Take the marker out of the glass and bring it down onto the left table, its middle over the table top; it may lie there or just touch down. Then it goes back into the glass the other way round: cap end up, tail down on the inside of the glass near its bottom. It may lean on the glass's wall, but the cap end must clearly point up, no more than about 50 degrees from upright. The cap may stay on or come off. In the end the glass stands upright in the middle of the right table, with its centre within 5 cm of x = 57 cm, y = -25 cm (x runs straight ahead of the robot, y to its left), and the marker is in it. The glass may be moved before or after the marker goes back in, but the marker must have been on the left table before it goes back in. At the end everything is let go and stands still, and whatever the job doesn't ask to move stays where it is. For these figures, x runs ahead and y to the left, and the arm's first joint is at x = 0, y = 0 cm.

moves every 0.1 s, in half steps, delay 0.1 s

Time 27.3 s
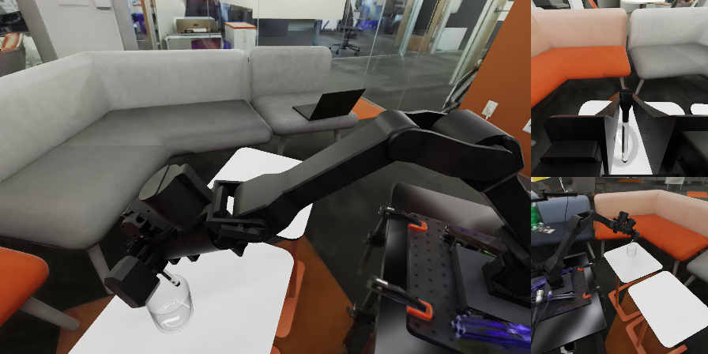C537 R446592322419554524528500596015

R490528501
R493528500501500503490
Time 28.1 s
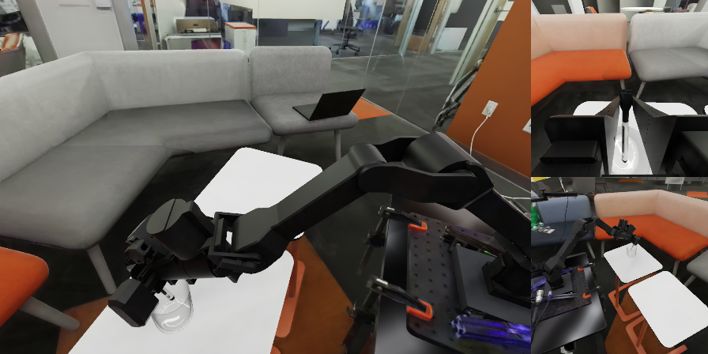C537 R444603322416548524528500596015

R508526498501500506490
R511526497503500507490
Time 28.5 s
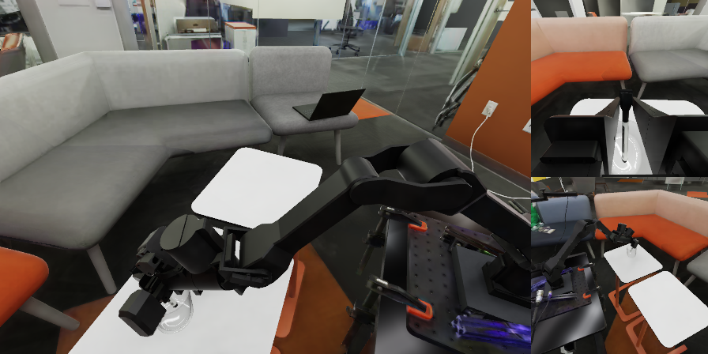C537 R446608321414544525528500596015

R509516501501500503490
R507512500
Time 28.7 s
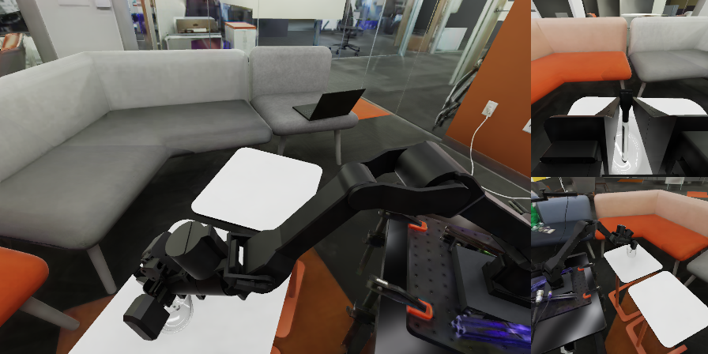C537 R446609321413543525528500596015

R508518498502500504490
R508518498
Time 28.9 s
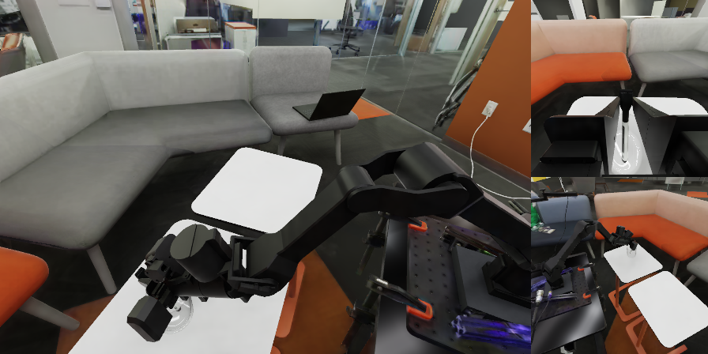C537 R447611321413542525528500596015

R506512499502500504490
R507512500
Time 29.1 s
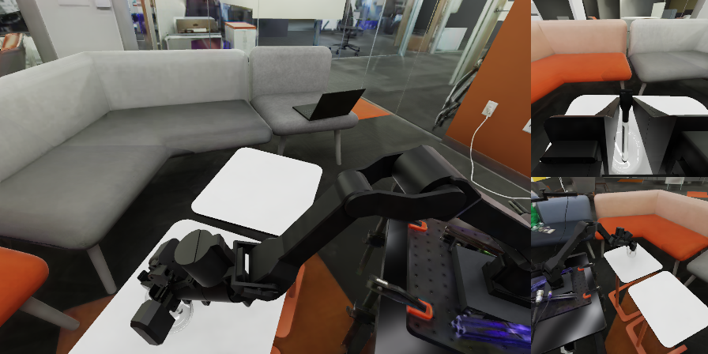C537 R448612320412541525528500596015

R506510499501500503490
R507512500
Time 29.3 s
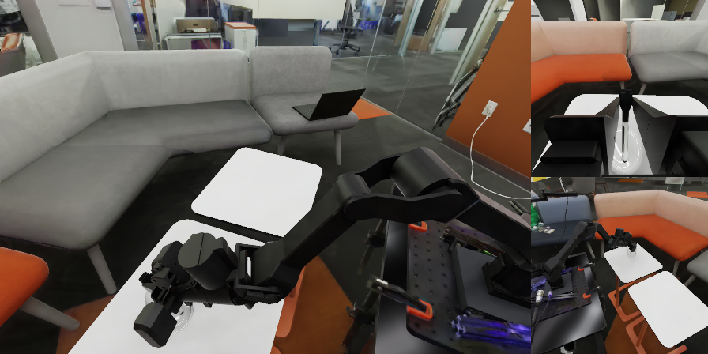C537 R449613320412540525527500596015

R503508502499502502515
R502502501499502502515
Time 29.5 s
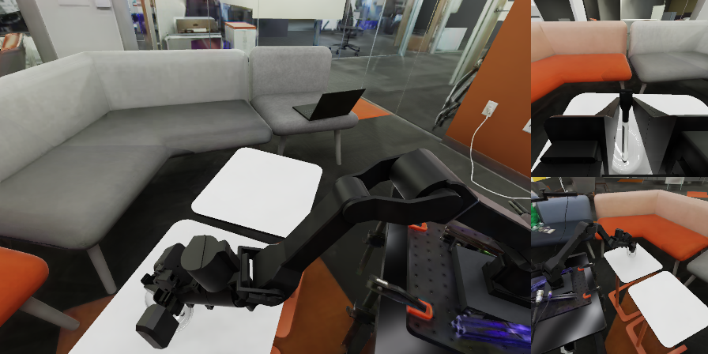C537 R449614320412540525528500596015

R500500500500500500514
hold
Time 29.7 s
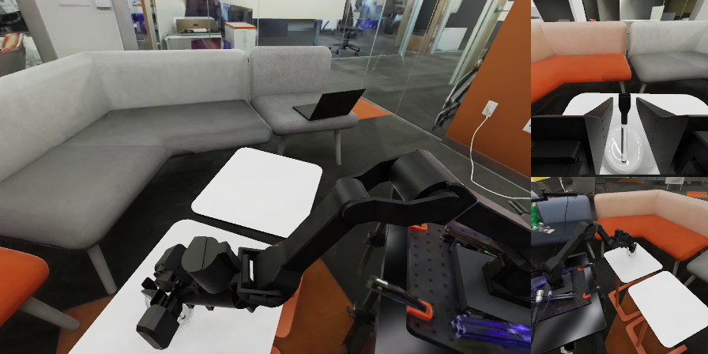C537 R449614320412539526528500596028

hold
hold
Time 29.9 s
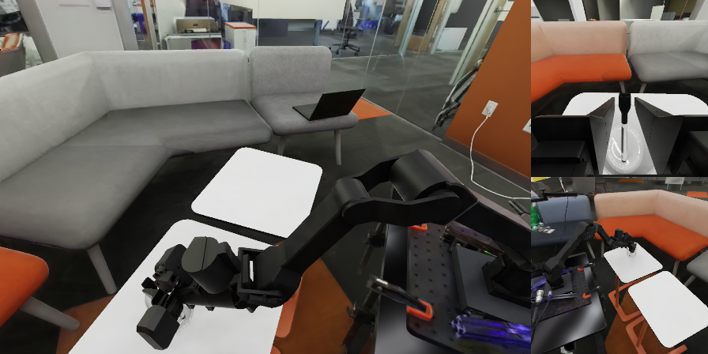C537 R449614320412540526528500596028

hold
R507494497501496491500
R515488495501492484500
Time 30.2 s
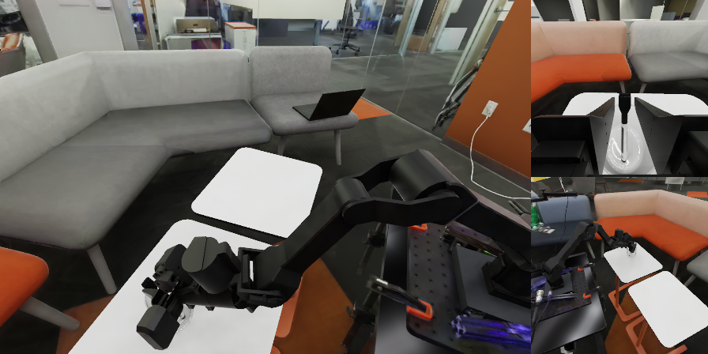C537 R450614320412541525528499596028

R518484494499490478500
R519488495499490478500
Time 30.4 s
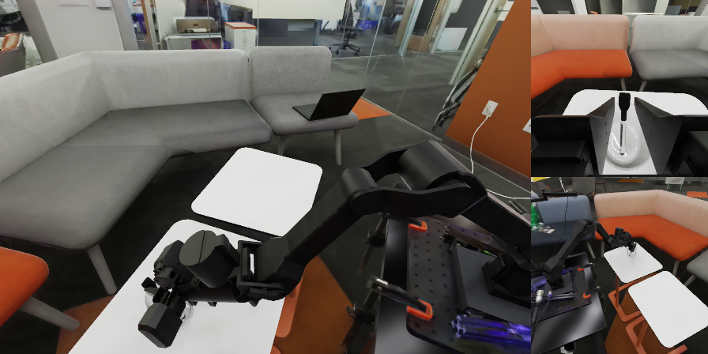C537 R451612320415548522524498597028

R511492497501494487500
R503496502
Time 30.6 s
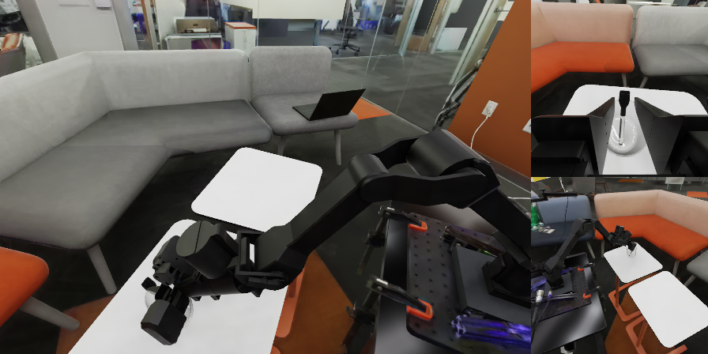C537 R453611319417552520521497598028

hold
hold
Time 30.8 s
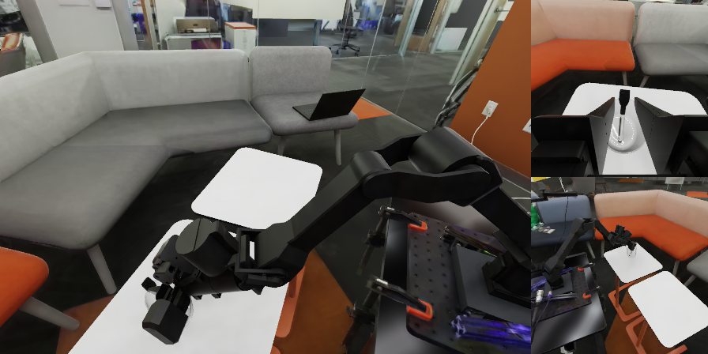C537 R453611319417553520521496598028

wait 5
R498500499498500499500
R496504491500496493500
R494506487498494487500
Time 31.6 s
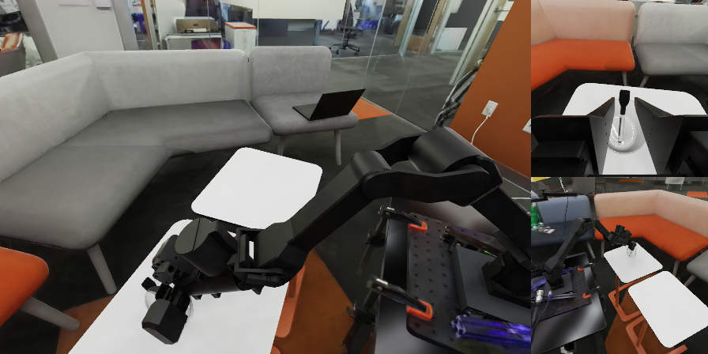C537 R452611319418554520521496598028

R494508480498490480500
R497510475497488475500
